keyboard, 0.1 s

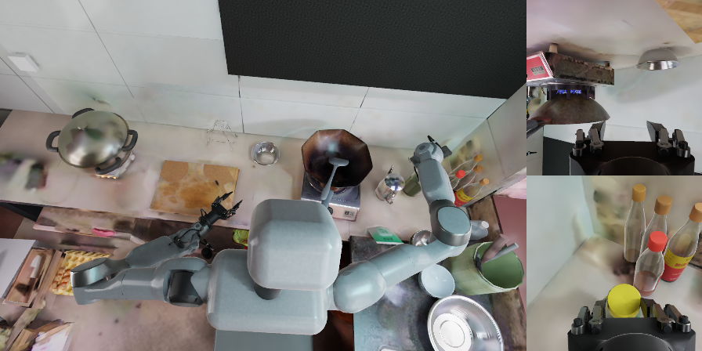R 787 1156 641, 54 80 26, 42 2 -91, 47. L -119 1181 514, 66 17 73, -74 0 67, 62. Camera 1368, 0 88 47, 100 0 0

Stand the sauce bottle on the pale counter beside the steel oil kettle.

R> f1 s1 x45
